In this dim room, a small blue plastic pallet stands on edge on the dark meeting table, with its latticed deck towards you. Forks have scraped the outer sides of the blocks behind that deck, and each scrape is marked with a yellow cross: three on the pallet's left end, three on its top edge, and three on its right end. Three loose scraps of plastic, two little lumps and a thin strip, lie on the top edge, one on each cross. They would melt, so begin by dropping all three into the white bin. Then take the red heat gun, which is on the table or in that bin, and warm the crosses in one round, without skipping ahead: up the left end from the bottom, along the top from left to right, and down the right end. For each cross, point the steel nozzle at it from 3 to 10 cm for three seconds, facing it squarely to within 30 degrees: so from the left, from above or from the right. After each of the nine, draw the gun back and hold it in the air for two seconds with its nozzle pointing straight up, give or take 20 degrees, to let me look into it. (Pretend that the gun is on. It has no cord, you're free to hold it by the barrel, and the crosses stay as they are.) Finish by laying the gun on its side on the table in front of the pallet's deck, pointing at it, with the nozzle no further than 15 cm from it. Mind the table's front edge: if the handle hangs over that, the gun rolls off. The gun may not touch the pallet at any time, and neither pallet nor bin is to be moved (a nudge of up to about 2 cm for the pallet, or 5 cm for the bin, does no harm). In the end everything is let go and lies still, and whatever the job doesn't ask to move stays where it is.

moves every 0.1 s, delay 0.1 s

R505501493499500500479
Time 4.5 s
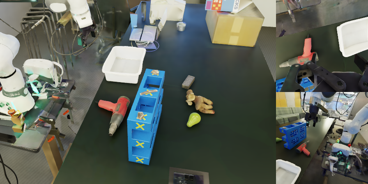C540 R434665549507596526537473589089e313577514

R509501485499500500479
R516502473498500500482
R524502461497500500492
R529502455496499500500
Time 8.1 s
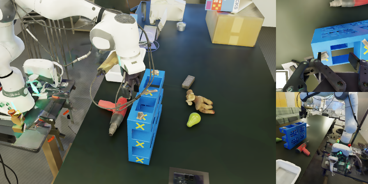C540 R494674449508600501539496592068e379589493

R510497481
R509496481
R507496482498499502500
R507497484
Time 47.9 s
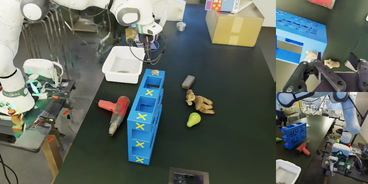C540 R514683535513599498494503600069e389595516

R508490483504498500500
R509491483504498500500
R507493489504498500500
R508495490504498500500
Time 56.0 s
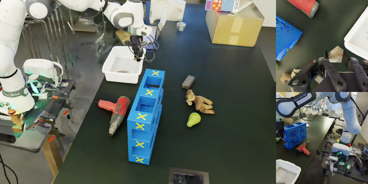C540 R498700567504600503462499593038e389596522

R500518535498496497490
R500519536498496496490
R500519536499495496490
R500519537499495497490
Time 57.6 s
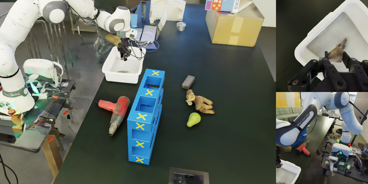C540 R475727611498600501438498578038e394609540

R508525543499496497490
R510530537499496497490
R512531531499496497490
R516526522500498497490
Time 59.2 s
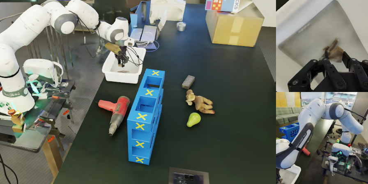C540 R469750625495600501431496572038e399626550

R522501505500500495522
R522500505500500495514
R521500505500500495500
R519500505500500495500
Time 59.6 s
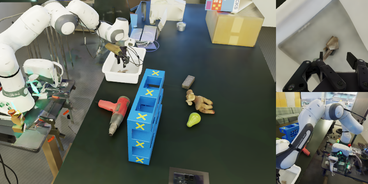C540 R470751625495600501431496572060e399627550

R515499505500500496500
R509498504
R505498502
R502498500
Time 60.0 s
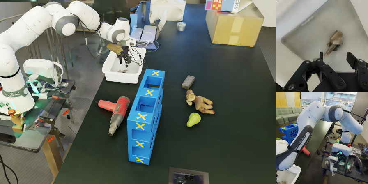C540 R474751627499600501430499572060e399629551

hold
R499499498
R498500498
R498500499
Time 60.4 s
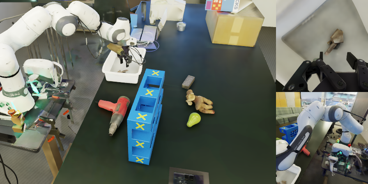C540 R475751627500600501430499572060e399630551

R498500499
R498500499
R498500499
R498500499
R498500499
R498500499
R498500499
R498500499
R498500499
R498500499
R498499499
R499499499
R499498499
R499498499
R499498499
R499498499
R499498499
R499498500
R499498500
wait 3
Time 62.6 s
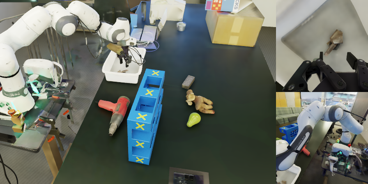C540 R474751627499600501431499572060e399629551

R500487500
R500474500
R499457493500497499500
R497445485499495499500
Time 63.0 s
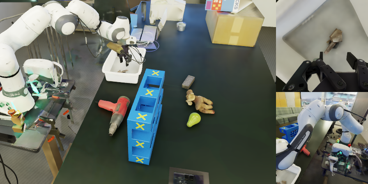C540 R475747627500600501430499572060e399627551

R495454470498493498529
R493468458498492498529
R491485450498491499526
R491495448499491498516
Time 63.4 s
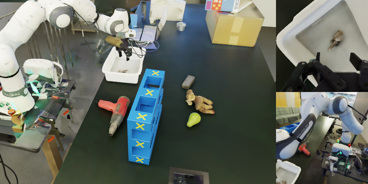C540 R475734620503600499428503569078e396616546

R492500450500490498507
R493500452501490497500
R493498454501490497500
R494497454501490496500
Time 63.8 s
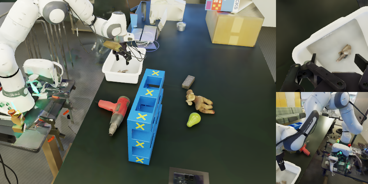C540 R473734605504600498423505564089e393607539

R495496454501491496500
R496496454501491496500
R498497454501491496500
R499497454500490496500
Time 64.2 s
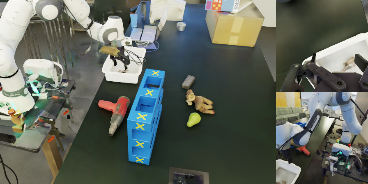C540 R471734590507600497419507559089e391601532

R500498454500490496500
R501499455500491496500
R501499455500491495500
R502499455500491495500
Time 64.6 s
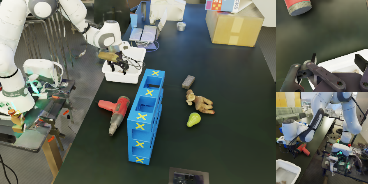C540 R469735576509600496415509553089e388596526

R502499455500491495500
R503499456500491495500
R504499456500491495500
R505499456500491496500
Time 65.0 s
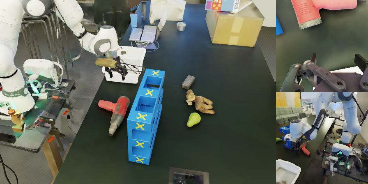C540 R467736562512599496413513547089e385593522

R505499455500491496500
R506498455500490495500
R506498455500490495500
R506499455500491495500
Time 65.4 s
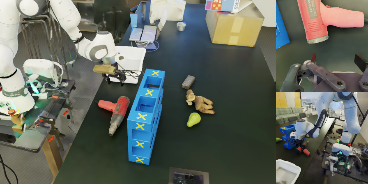C540 R466738548514599495410515540089e384591517

R507499455500491495500
R507498455499491495500
R508498454499491495500
R508498454499491495500
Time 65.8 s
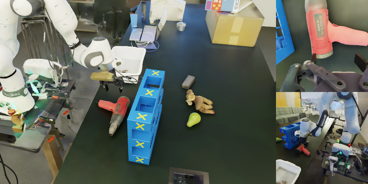C540 R464739534517598495408518534089e383590512

R510497468499493495500
R510497470499493495500
R511497474499493496500
R511497474499493496500
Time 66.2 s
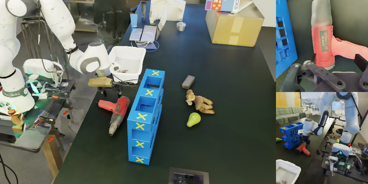C540 R463740523520598495406520529089e382589509

R512497479500495496500
R513497480500495496500
R513496482500495496500
R513496483500496497500
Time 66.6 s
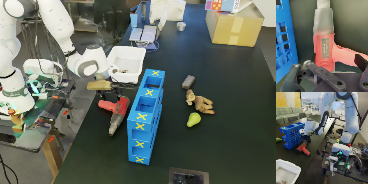C540 R462740517521598495406521526089e382589507

R513496483499496497500
R513496485499496497500
R513496486500496496500
R513496486500496496500
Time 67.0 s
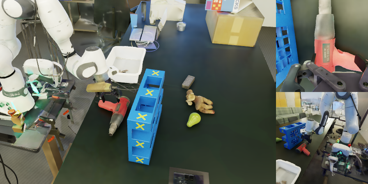C540 R462741514521598495405522524089e382589506

R513497485500496497500
R514497488499497497500
R514496491500497497500
R515496495500497497500
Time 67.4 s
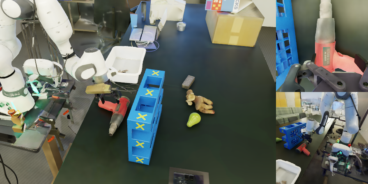C540 R462741511522598495405522523089e382589505

R515496496500497497500
R515496496500498497500
R515496496500498497500
R513497495500498498500
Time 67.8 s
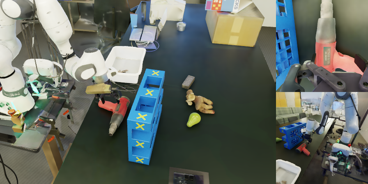C540 R462740511522597495405523523089e382589505

R512498495
R509499497
R506501500
R502503503
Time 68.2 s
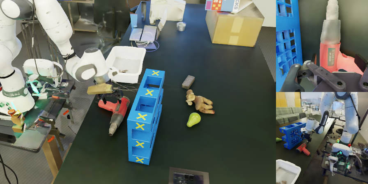C540 R465739509525597495405525521089e382589504

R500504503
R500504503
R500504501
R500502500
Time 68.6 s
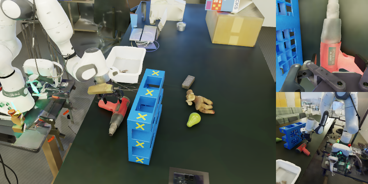C540 R465739510524597496405525521089e382589504

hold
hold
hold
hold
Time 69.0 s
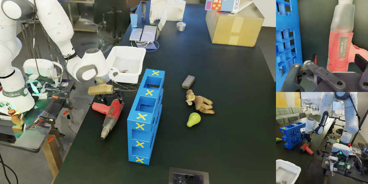C540 R465740510524597496405524521089e383590504

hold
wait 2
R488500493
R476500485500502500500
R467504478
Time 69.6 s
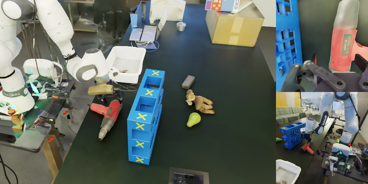C540 R465740509524597496405524522089e383590504

R461507475500502499500
R470517482499502499500
R481526491500503499500
R495534500500503499500
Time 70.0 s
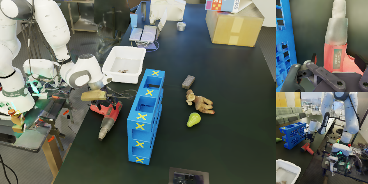C540 R458743501523597494406524523089e383590504

R502539504
R506534504
R510531502
R511526500
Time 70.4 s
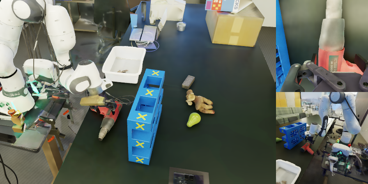C540 R455753501523597494406524524089e391596510

R511522499
R509518499
R508515500
R506511501
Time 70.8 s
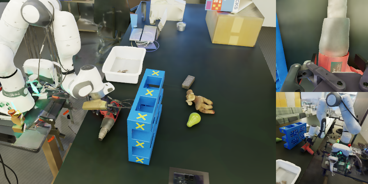C540 R457760500523597494406524524089e396602512

R506509504
R506508506
R506507507
R506507507
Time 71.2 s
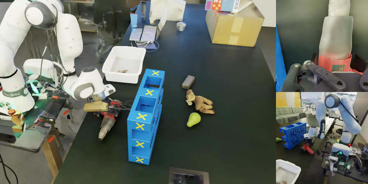C540 R458762501523597494406524524089e399605513

R505505506
R504503504
R503501502
R502500501
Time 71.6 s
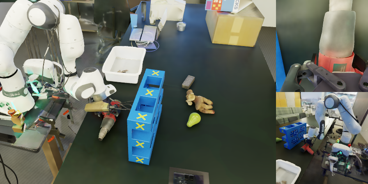C540 R459764502523597494406524524089e400606514

R502500501
R501500502
R500500502500501499460
R500500501500500500460
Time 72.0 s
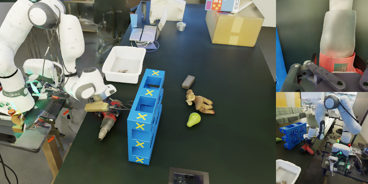C540 R460764502524597494406525525088e400607515

R500500500500500500460
R500500499500500500460
R499500499500500500460
R499500499500500500460
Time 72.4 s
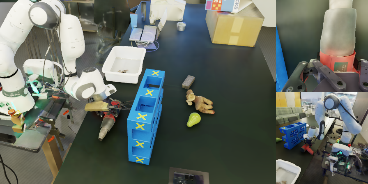C540 R460764503524597494407525525071e400607516

R499500499500500500460
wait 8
R499490500
R499480500
R499464500
R499448500
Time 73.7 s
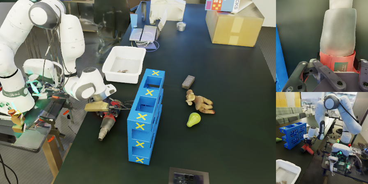C540 R460764502524597494407525525071e399606515

R500433501
R500422501
R498434500
R496450499
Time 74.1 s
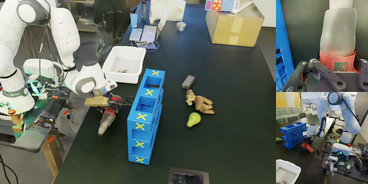C540 R461753503524597494407524528071e393598509

R493468499499497500490
R493480502499497500490
R496484502499497500490
R499484502499497500490
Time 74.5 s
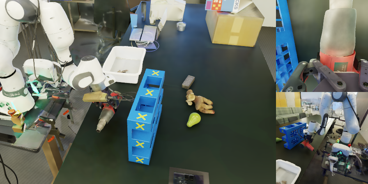C540 R460747502524597494407524528071e386592505

R501483500
R502485499
R501490498
R500496499
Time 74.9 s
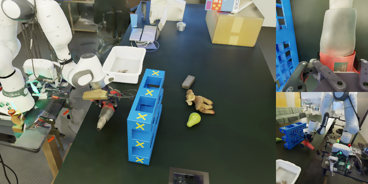C540 R460743502524597494406525525071e383590504

hold
R500503502
R501504501
R502503501
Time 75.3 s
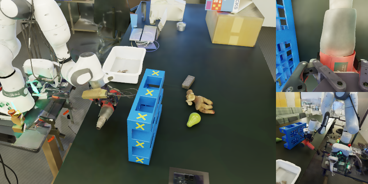C540 R459742502524597494406525525071e382589504

R502503500
R502503500
R506500507502503499490
R510497514503506498490
R518494524505511496490
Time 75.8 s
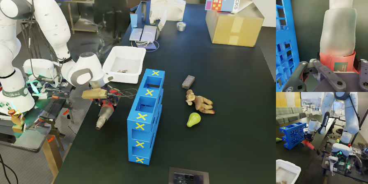C540 R460742503524597494407525527071e382589504

R525491532507515495490
R531489538508518494490
R534488542509519493490
R535488542509520494490
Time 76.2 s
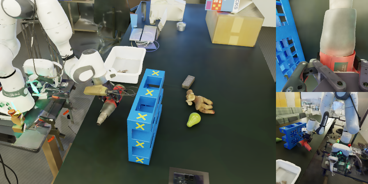C540 R464739511527596497412526540071e382589507

R535490541510520494490
R536491540510520494490
R536493539510520494490
R536493539510520495490
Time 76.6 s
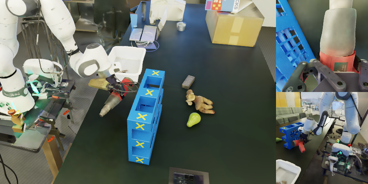C540 R473735522532595500423525558071e383590511

R537493540511519495490
R537493540511519495490
R537493540511519495490
R537493541511520495490
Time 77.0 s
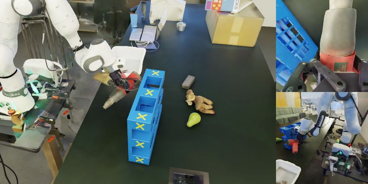C540 R481732532536593504436521574071e384591515

R538493542511520495490
R538493542512519495490
R539493540512519495490
R539493539512519495490
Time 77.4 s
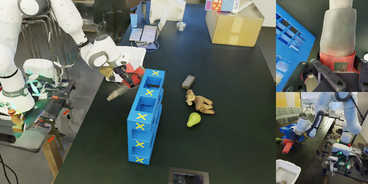C540 R489729544540591507452514586071e386593520

R539492540512519495490
R539492541512519496490
R539492541512518496490
R539493541512518496490
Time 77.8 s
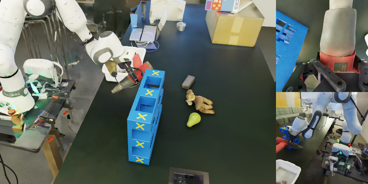C540 R497726554544589511468504595071e388596525

R539493540512518496490
R540495540511517496490
R542496540510515497490
R545504535504506496490
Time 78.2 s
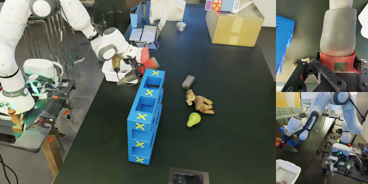C540 R505723565549586514484493599071e391600530

R548511529498497496490
R549518521492489495490
R549523516487483495490
R549526513484479495490
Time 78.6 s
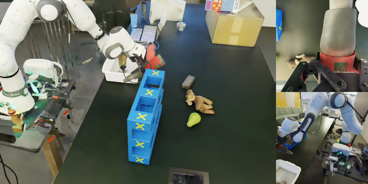C540 R515725572550585515482493598071e396607533

R549527511483477495490
R549526511483477495490
R549526512484476495490
R548525513484476495490
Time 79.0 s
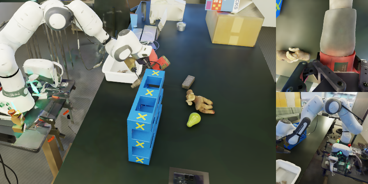C540 R525732574549586512462509592071e402618534

R548526513484476494490
R548526513484476494490
R546526513484477495490
R537521512488482496490
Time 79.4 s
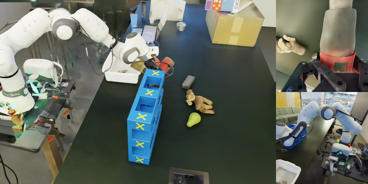C540 R535738576549587510443523579071e408630533

R534519511489485495490
R531516510490486495490
R528515509491487496490
R525514509492488496490
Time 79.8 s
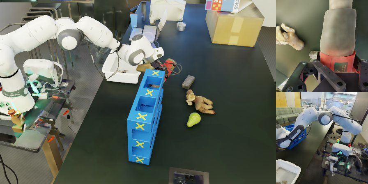C540 R542742578548587509432531567071e411641533

R521512507494491496490
R519511506494493496490
R517510506494493497490
R516510507494493497490
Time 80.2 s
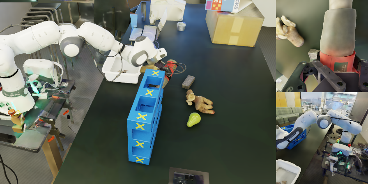C540 R546744578548587509427534559071e412650533

R515510508494493496490
R515510507495493496490
R512509506495495496490
R509507505496497497490
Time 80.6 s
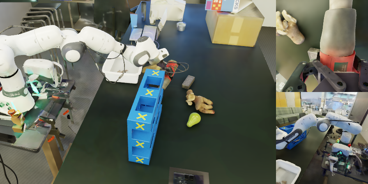C540 R549746579548587509424536554071e412657533

R507506504497498497490
R505504505497498497490
R503504505498498497490
R502504505498498497490
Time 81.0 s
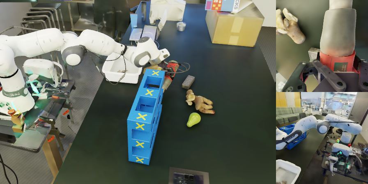C540 R550747579548587509423537553071e412662533

R502503505498499498490
R503500505
R503497504
R502497503
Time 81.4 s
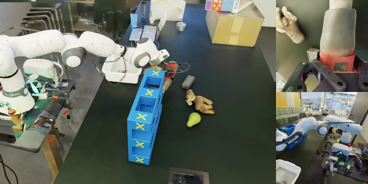C540 R551748580549587508423539551071e412664534

R501497500
hold
R500500498
R499501498
